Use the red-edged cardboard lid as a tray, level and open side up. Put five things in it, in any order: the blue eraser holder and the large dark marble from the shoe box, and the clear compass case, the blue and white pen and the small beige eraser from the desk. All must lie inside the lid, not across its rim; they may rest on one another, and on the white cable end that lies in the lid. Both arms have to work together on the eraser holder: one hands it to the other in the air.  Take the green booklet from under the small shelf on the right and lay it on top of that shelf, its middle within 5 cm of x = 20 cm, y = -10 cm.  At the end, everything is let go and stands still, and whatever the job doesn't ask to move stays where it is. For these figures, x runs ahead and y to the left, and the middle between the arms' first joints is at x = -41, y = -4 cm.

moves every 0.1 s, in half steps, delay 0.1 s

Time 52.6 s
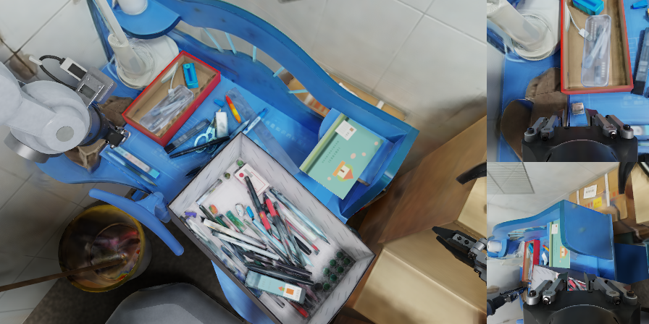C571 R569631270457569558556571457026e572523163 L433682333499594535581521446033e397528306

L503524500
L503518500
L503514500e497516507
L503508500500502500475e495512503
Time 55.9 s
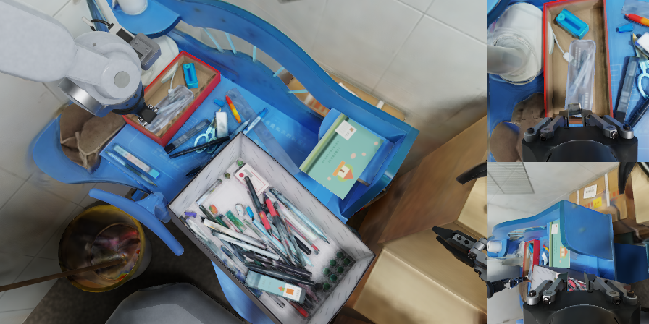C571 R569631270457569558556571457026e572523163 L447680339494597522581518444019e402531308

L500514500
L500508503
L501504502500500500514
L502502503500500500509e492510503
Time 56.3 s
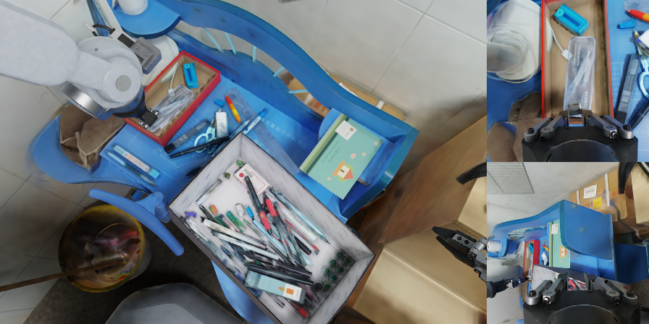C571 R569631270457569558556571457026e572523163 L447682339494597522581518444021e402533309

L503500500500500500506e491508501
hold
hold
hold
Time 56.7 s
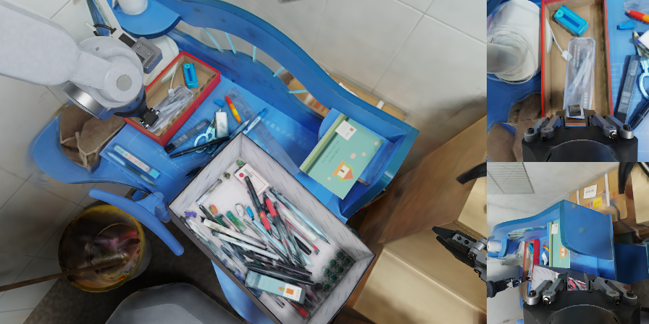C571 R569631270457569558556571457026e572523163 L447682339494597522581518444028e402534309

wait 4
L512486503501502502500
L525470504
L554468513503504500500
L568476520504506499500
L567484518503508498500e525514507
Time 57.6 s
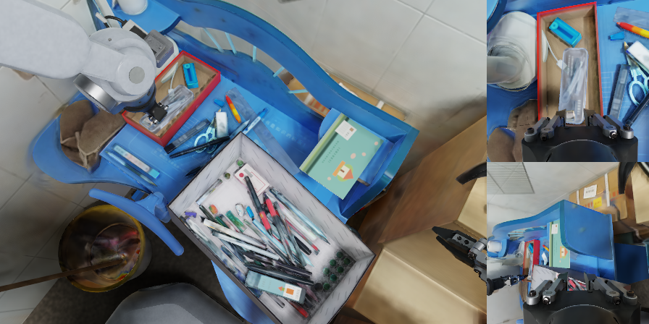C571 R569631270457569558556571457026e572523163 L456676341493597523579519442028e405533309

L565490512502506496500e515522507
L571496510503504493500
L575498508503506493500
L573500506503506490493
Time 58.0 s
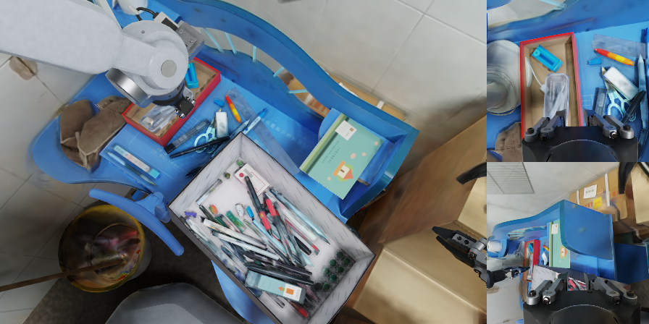C571 R569631270457569558556571457026e572523163 L470675343498597525578518439028e411536310

L572504505503504490493e517530507
L571506503503504490495e516536508
L574508501503504490500
L574508501503502490500
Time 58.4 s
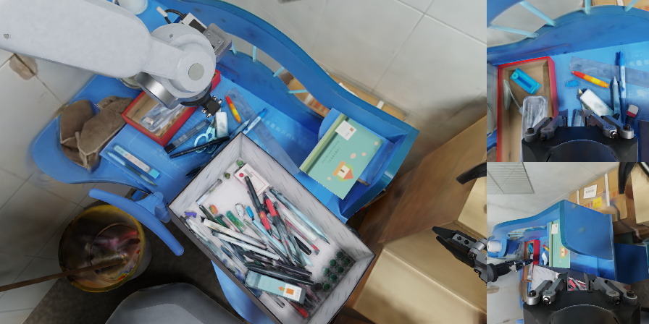C571 R569631270457569558556571457026e572523163 L484676344505596527577514438022e416541311

L573508499503502490500
L566506499504502492500e518536504
L560506499504502492500e512538506
L551506496501502492500
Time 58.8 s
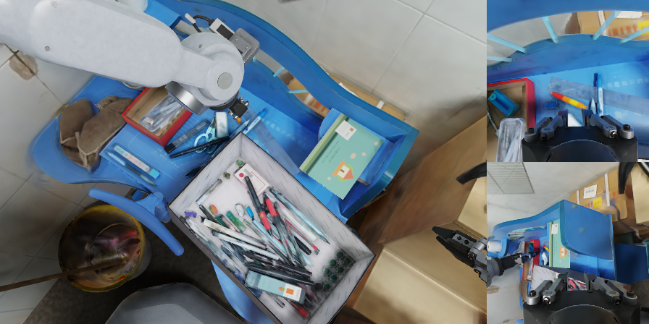C571 R569631270457569558556571457026e572523163 L498677344511595530577510437022e422545312

L539504499
L532504499502502496500
L526504499e502522503
L519504499e498522504
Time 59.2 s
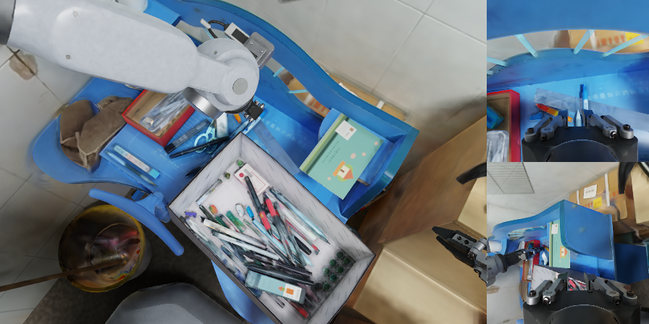C571 R569631270457569558556571457026e572523163 L504678343514594531577509436022e424549312

L519502499500500497500
L517500503
L516502498500500497500
L516502498
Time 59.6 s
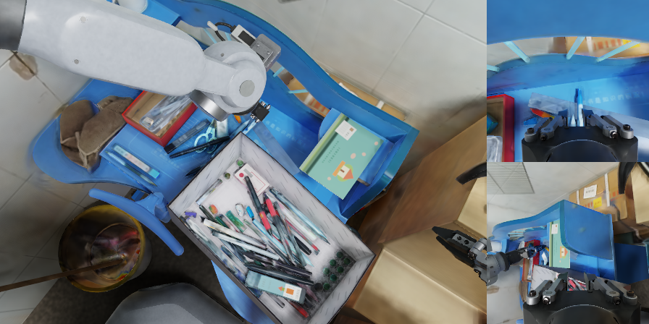C571 R569631270457569558556571457026e572523163 L507678343515594531577508437022e425552312

L513502498
L510500497e497512502
L504500499e494510502
hold
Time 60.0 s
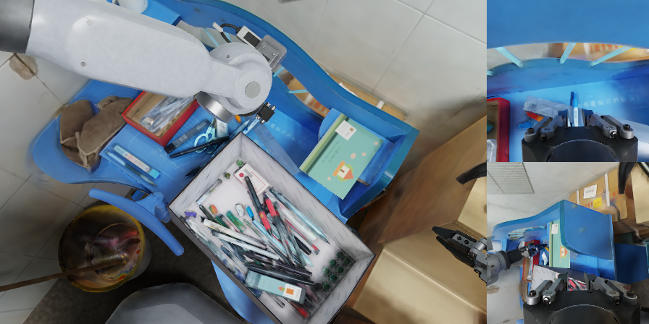C571 R569631270457569558556571457026e572523163 L509679343516594531577508437022e425553312

hold
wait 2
L500520503
L500538503
L497544500
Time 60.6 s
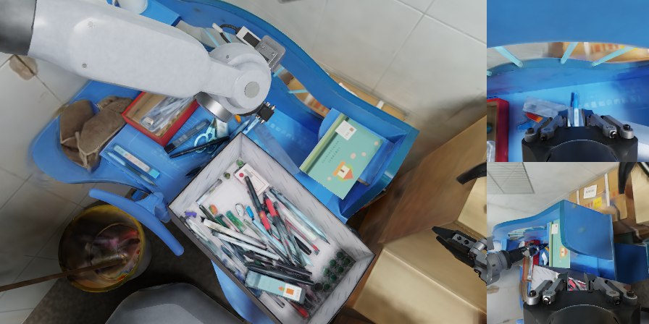C571 R569631270457569558556571457026e572523163 L509682344516594531577507437022e425555312

L499538498
L500530500e500528500
L502526499e498526501
L500518497
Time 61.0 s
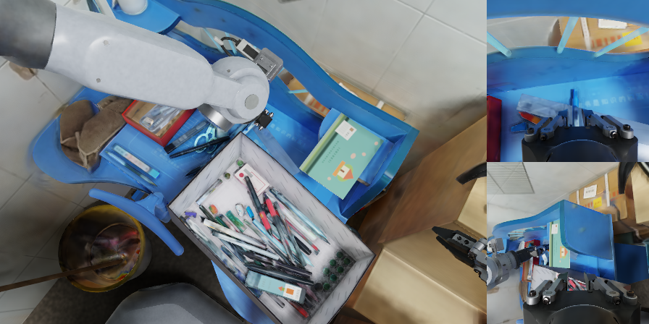C571 R569631270457569558556571457026e572523163 L509689343516594531577508437021e427560312

L500512500
L503506500502500499479
L502502499502500499479
L502500496500502500488
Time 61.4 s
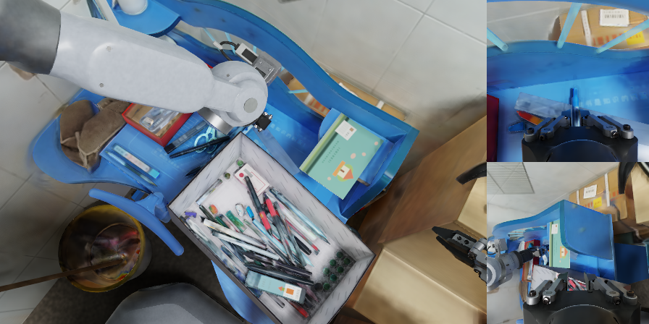C571 R569631270457569558556571457026e572523163 L509690344516594531577508437009e427562312

L500500497500502500492
L502500499500500500492
L502502499500500500492
L500482500
L502462499
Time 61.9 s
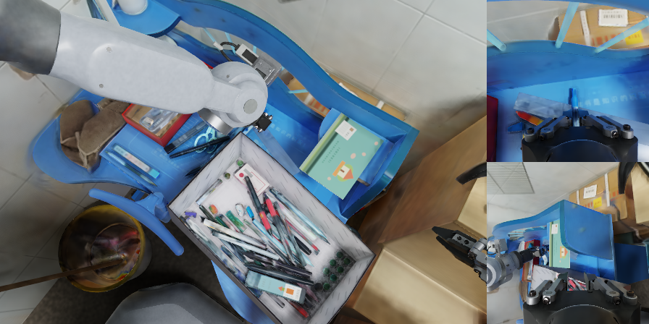C571 R569631270457569558556571457026e572523163 L509689343516594531577508437009e426561313

L503452500
L503454500
L502474499
L503490500
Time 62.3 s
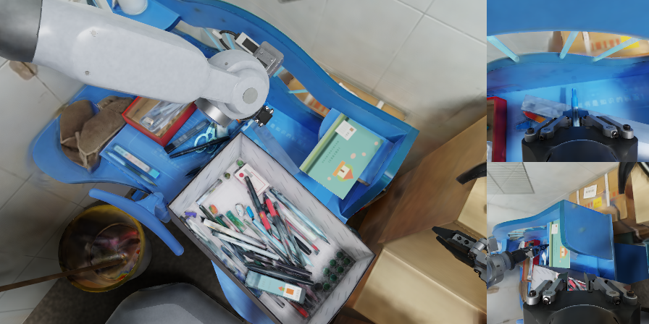C571 R569631270457569558556571457026e572523163 L509681344516593532577508437009e424557313

hold
hold
L485484506500502503492
L469470512
L451466528501500504492
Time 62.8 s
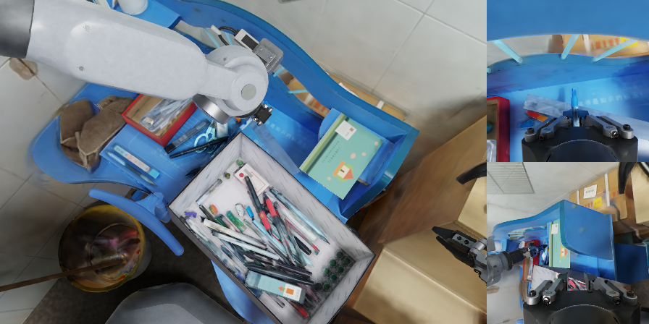C571 R569631270457569558556571457026e572523163 L506678344516594531576508436009e422555313

L439474531501502509492
L445478530503502508492
L445484530502500506492
L438490530502500506492
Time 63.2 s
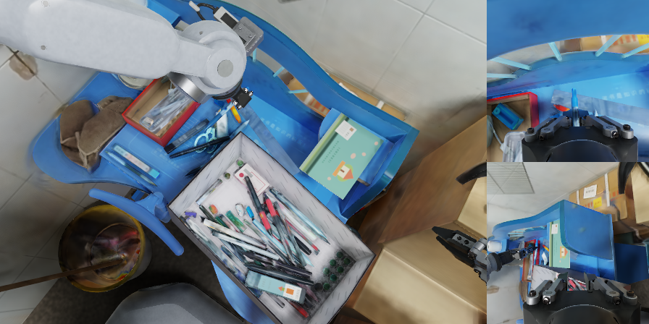C571 R569631270457569558556571457026e572523163 L495674350511594531575513435009e414550313

L437492533502500506492
L438496530502500506492
L436498531503498508492
L435500529503498508492
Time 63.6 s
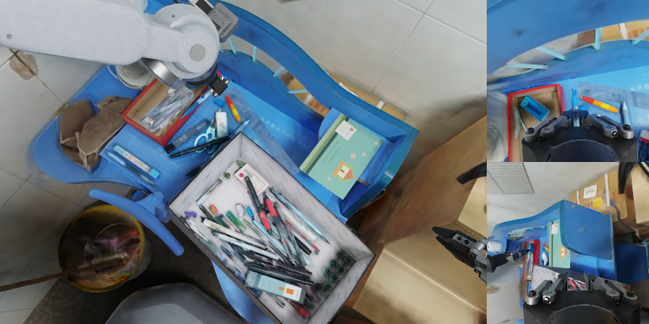C571 R569631270457569558556571457026e572523163 L481673357506594533575517436009e407548313

L437500528506498505492
L434504528508496504492e472484495
L435506522506496505492e477482495
L435510522511498505492
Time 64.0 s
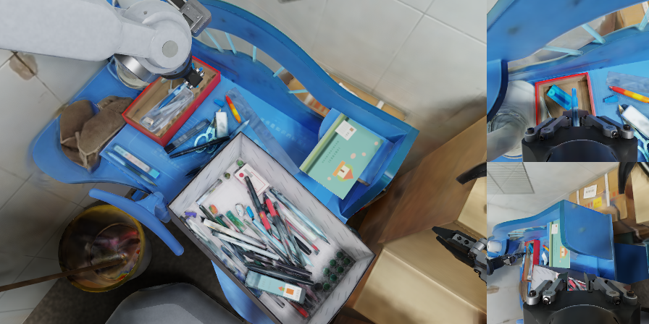C571 R569631270457569558556571457026e572523163 L468674362502593537575523438009e400547312

L438516520513496501492
L450518509508496501492
L471528501
L484532499
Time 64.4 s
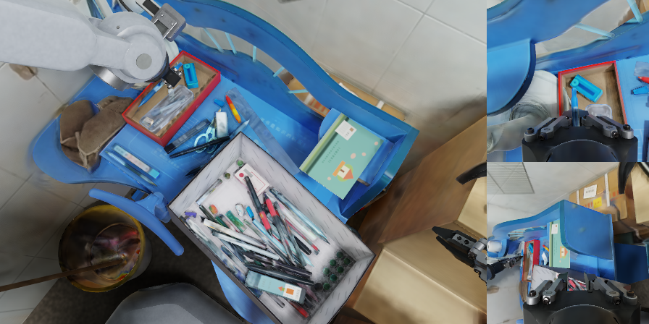C571 R569631270457569558556571457026e572523163 L460677365501590544576528442009e396547312

L486530498
L490524503
L494522502
L493520500
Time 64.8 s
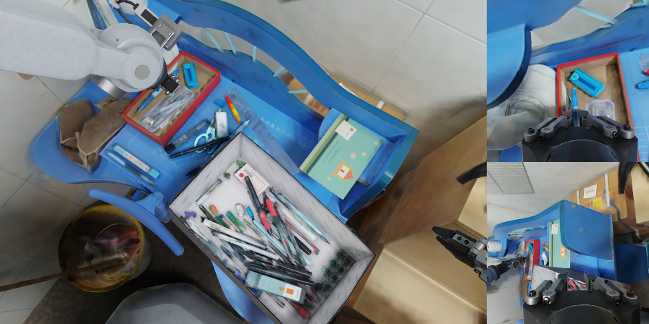C571 R569631270457569558556571457026e572523163 L457682365500590543577528442009e396550313

L497516500
L498514501
L500516500
L498516501
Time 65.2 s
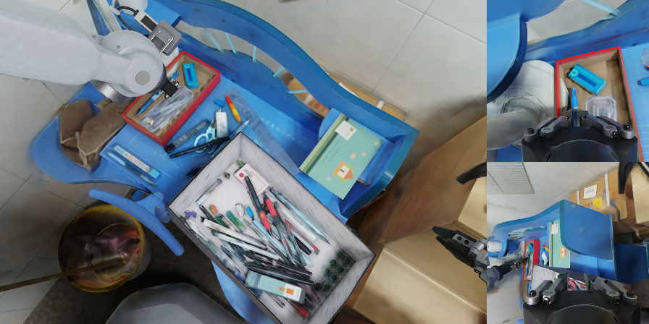C571 R569631270457569558556571457026e572523163 L457685365500590543577528442009e397551313

L498512501
L500506503501500502514e511496502
L501502502501502502509e510494500
L503498500500502500507
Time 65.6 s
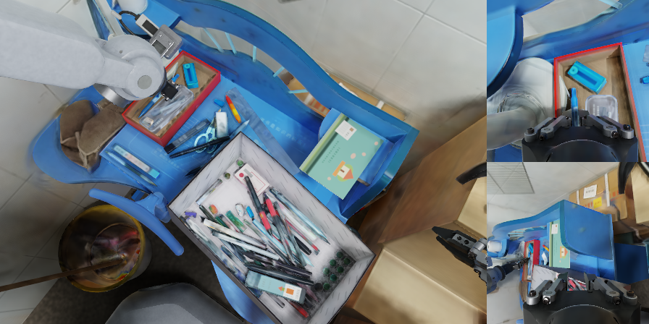C571 R569631270457569558556571457026e572523163 L457687365500590544576528442017e398552313

hold
hold
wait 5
L499480496
L500460490
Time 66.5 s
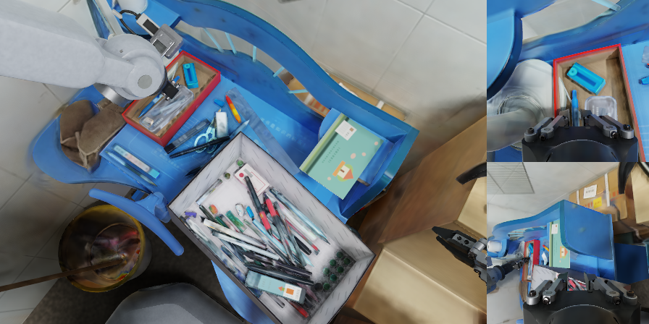C571 R569631270457569558556571457026e572523163 L456686365500590544576528441017e399550313

L528452480497502502500
L551456468493508505500
L570462467492512503500
L567470467491512501500
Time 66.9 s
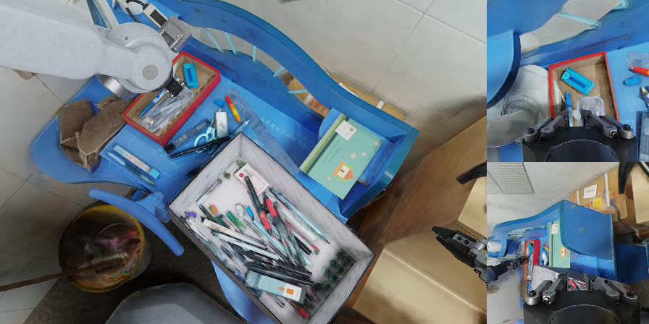C571 R569631270457569558556571457026e572523163 L464677359499592540572528437017e400546312

L559476470494510502500
L557472466493512497500
L555470460492514496500
L550470459492512496500
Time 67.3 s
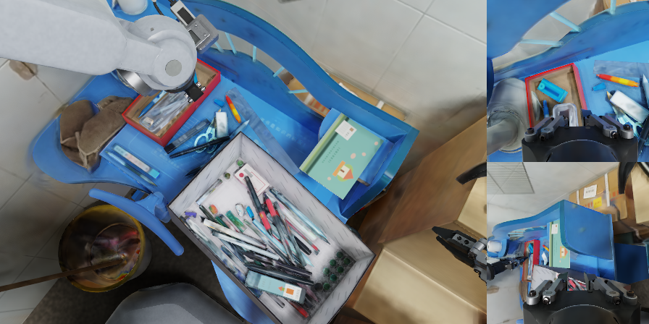C571 R569631270457569558556571457026e572523163 L474672353503594534567524430017e405542312

L551470454493514493500e519466492
L548468451491514491500e515460490
L539470455491514494500
L537472452491514494506
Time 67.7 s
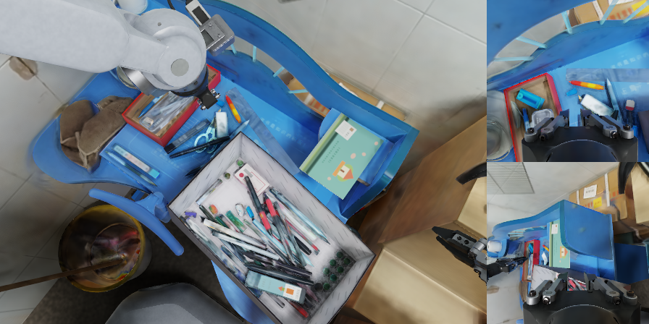C571 R569631270457569558556571457026e572523163 L484666343510596527561516422017e407536310

L542470448491514491506
L542470448490514490500e508466487
L539474448490514490500e511462487
L535476446490516493500
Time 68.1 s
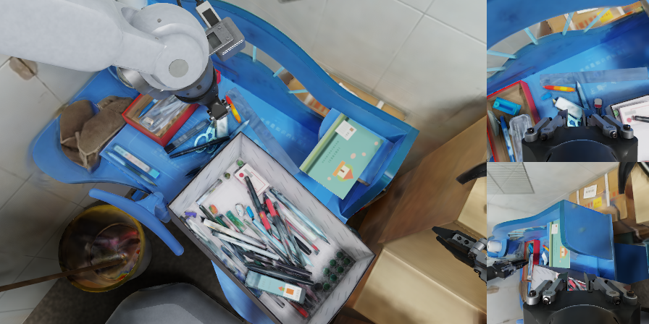C571 R569631270457569558556571457026e572523163 L492660332519596519553506416023e407532309

L532482445490514493500
L536486444489514491500
L539492438486516490500e520480490
L534496441487514492500e529474489
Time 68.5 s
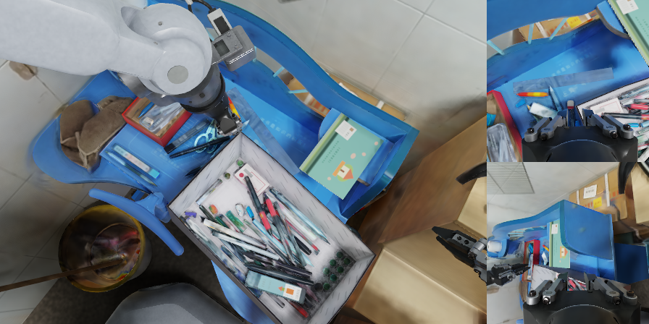C571 R569631270457569558556571457026e572523163 L499658320527596507544494410023e408529308

L529502445491516494506
L531508441488516494506
L533510440485514493500
L536512440485514493500e539498496
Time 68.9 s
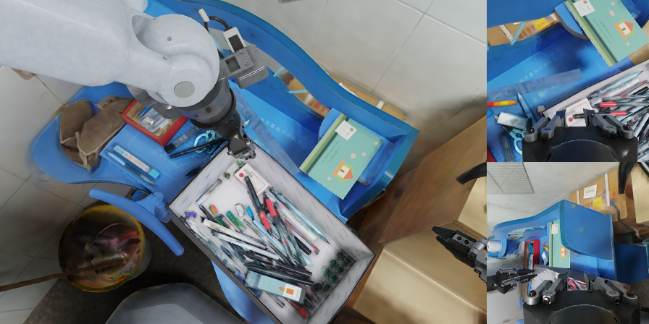C571 R569631270457569558556571457026e572523163 L506658308532595496533484407028e413528307

L536516440487516495500e548496495
L530518446489516495500
L530520446488514494500
L533520440485514493500e542514500
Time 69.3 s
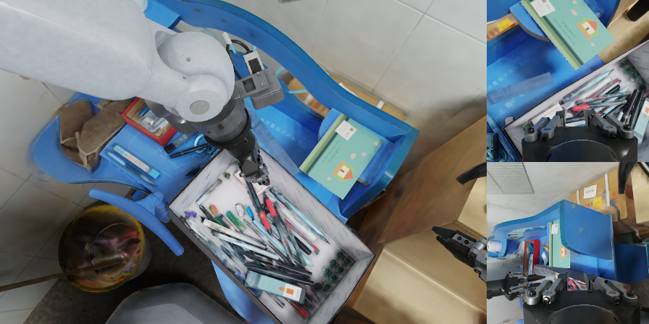C571 R569631270457569558556571457026e572523163 L512662296535592483522474406028e420530307

L532518442487514495500e548510495
L529522447488514497500
L532524442485514496500
L532522442487514495500
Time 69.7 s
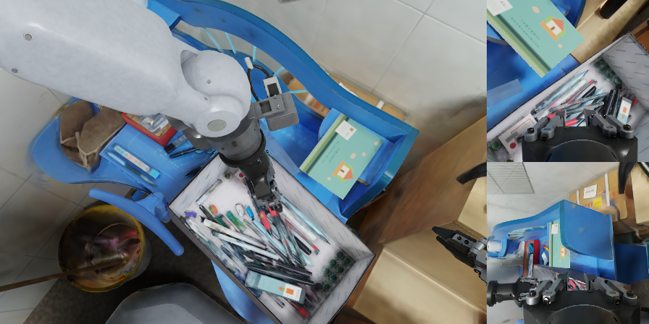C571 R569631270457569558556571457026e572523163 L518665284536588469511463408028e428534307

L534520444487514495500
L533522440485514493500e545534497
L534522444487514495500
L526522450488514497500
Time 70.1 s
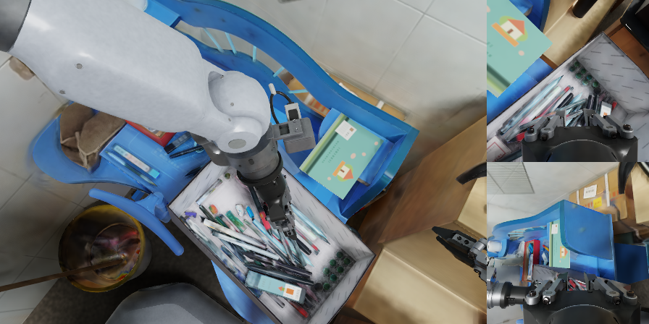C571 R569631270457569558556571457026e572523163 L525669271535583457500454411028e435540307

L526518457490510497500
L522514462492508496500
L520510466492508496500
L515510477493506497500
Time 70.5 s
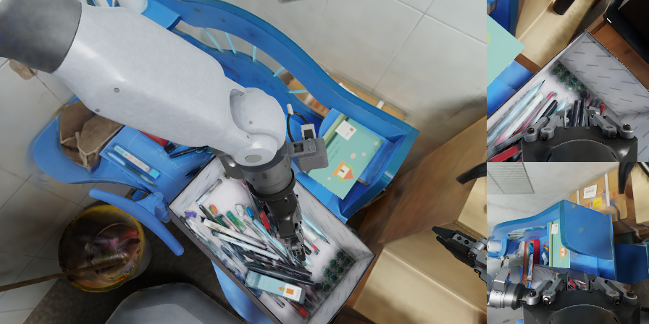C571 R569631270457569558556571457026e572523163 L528672264534579449493448415028e440546307

L513506481496504498500e504524502
L513506483498504497500e501522504
L510504483
L510504486496502498500
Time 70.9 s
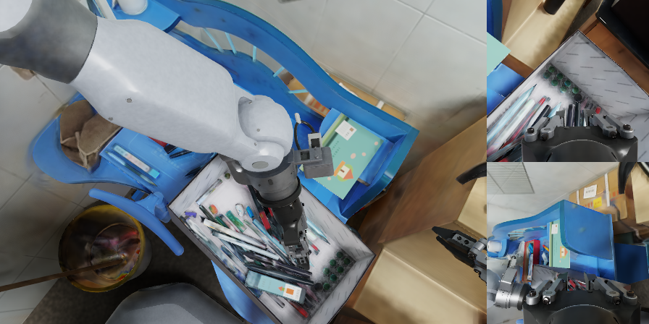C571 R569631270457569558556571457026e572523163 L530673261533578446490446416028e442550307

L510504483
L511506485497504500500
L508502487
L505500494
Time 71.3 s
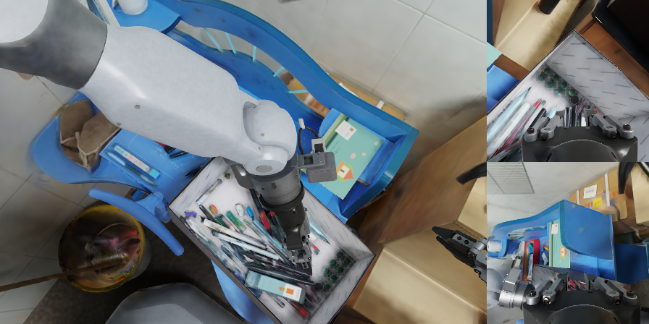C571 R569631270457569558556571457026e572523163 L531674258532576444488445418028e443552307

L503500498e495508503
L503500498e495508503
hold
hold
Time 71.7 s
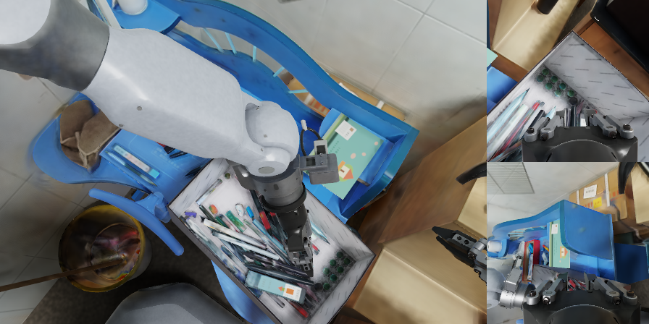C571 R569631270457569558556571457026e572523163 L532674258532576444488445418028e444553307

hold
L507514490
L512528479
L513534471
L516532471
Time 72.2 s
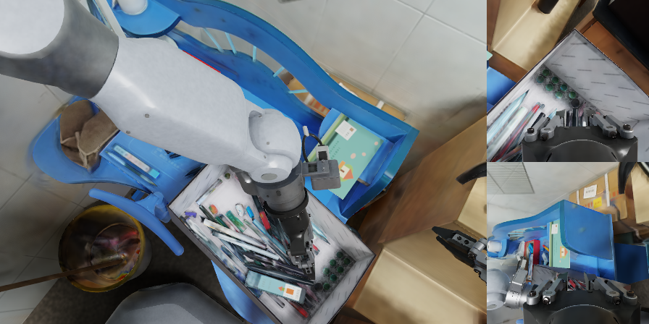C571 R569631270457569558556571457026e572523163 L533679255532576444488445418028e445556306

L515528477e506542498
L512524479e500542500
L510518483
L508516487
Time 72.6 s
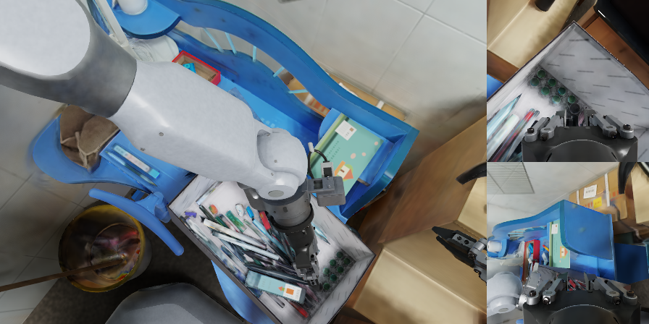C571 R569631270457569558556571457026e572523163 L536684251533576444488445418028e447562305

L506512488
L503510490
L500508493500500500480
L497506495500500500480e494512502
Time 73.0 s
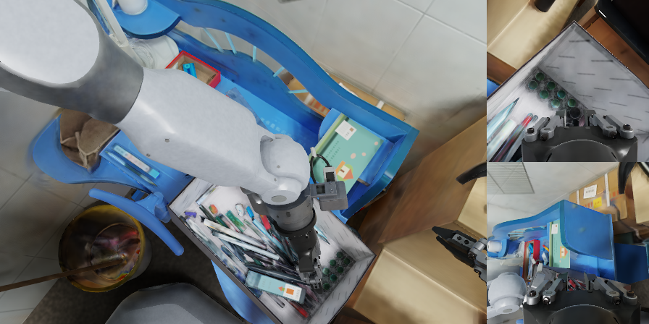C571 R569631270457569558556571457026e572523163 L538685250533576444488445417022e448564305

L497504495498502501487
L498502497498500501493
L499502498500500500493
L499502498500500500493
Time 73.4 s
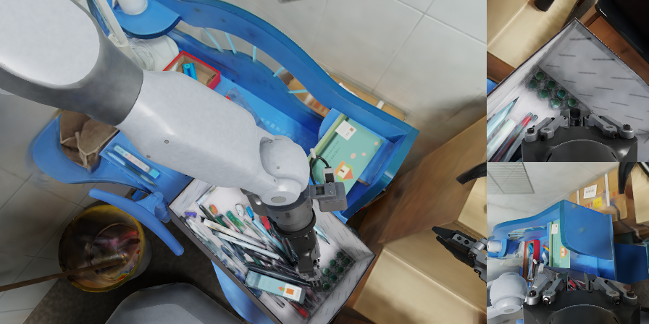C571 R569631270457569558556571457026e572523163 L537685250533576444488444418016e448565305

L499490508
L500480517
L505466531
L508460536
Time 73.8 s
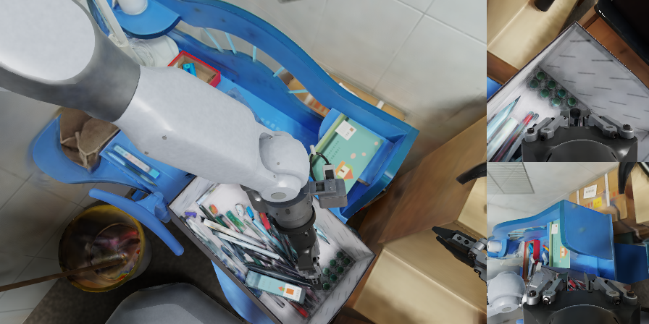C571 R569631270457569558556571457026e572523163 L537682252532576443488444418016e447563306

L510464535
L508470529
L503484515
L505492507
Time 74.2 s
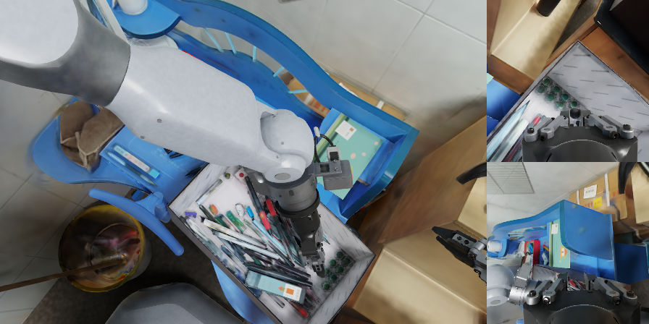C571 R569631270457569558556571457026e572523163 L538677257533576444488444418016e445560306

hold
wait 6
L486488515504502499490
L471476528510504500490
L460468544514506500490
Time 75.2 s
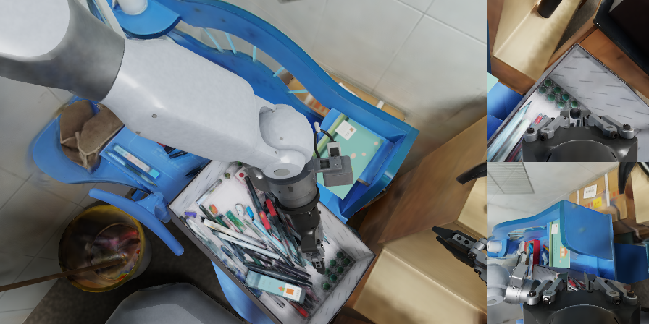C571 R569631270457569558556571457026e572523163 L536674260532578446487447416016e443556307

L455468544514508500490
L459472542513508501490
L461474545513508501490
L460476554514508500490
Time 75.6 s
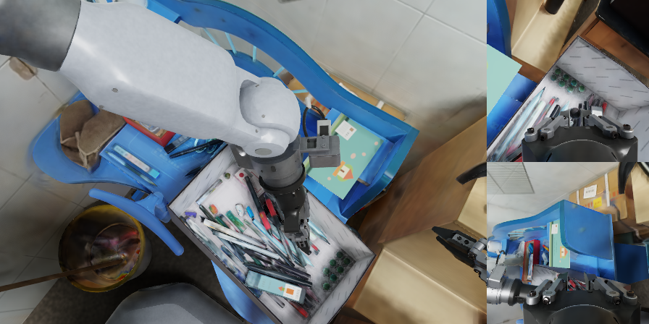C571 R569631270457569558556571457026e572523163 L528668269530583452481456412016e437546308

L461478555514506500490e479446495
L462480554513506501490e484448492
L461482560516508501490
L464482560514508500490
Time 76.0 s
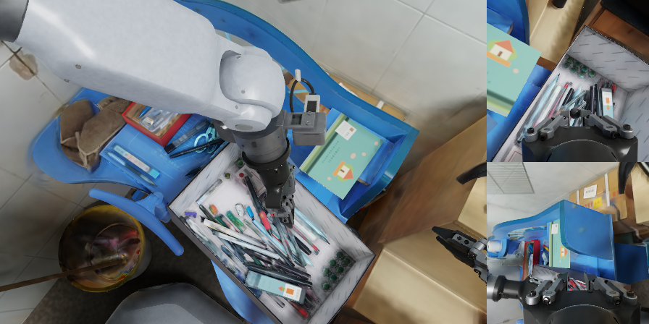C571 R569631270457569558556571457026e572523163 L520664282528587460476466409016e432537307

L466482559513506501490
L465484562514506500490
L467486560514506500490e487464489
L464488560513506501490e492464489
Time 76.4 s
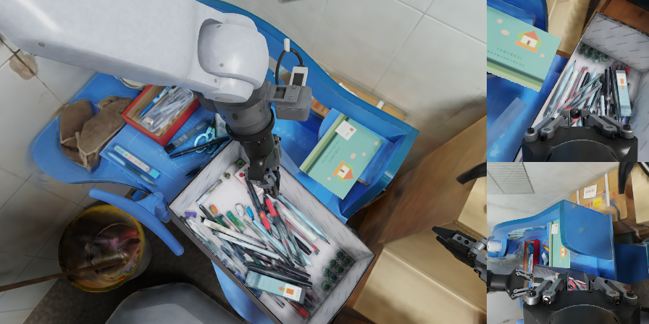C571 R569631270457569558556571457026e572523163 L514660294527591467472475407016e427531306

L462490564516508501490
L467490563516508501490
L467490563513506501490
L468492565513506501490
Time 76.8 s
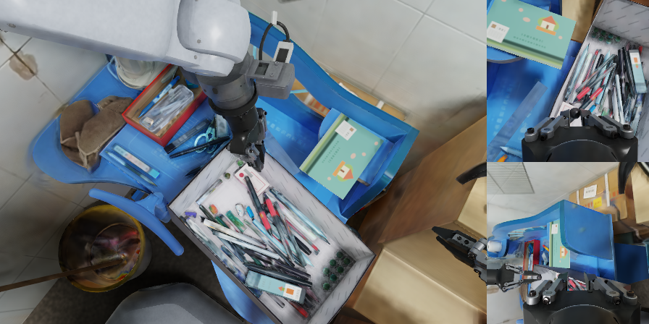C571 R569631270457569558556571457026e572523163 L507658306524594475466484407016e425526305

L466494566516506501490
L468498565516506501490
L466502566514506500490
L465504564513506501490
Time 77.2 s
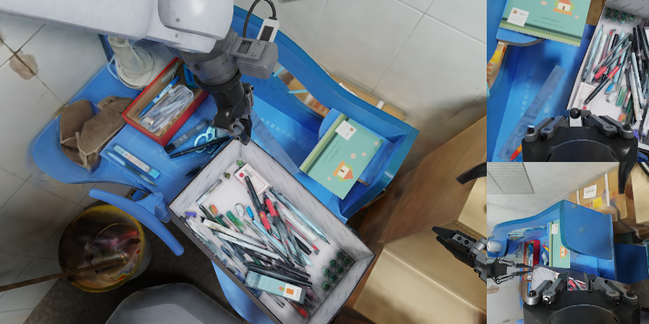C571 R569631270457569558556571457026e572523163 L500657320523596485461495408016e422524304

L465508564513506501490
L466512566516508501490e475514510
L464516563516506501490e474516511
L469520557512506499490
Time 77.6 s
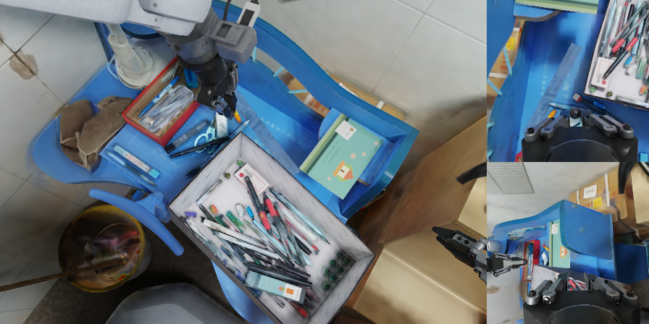C571 R569631270457569558556571457026e572523163 L494659333522597494456504410016e418525305

L468524558513508501490
L465526562514506502490
L465528557513506501490
L464532560513508501490e482526513
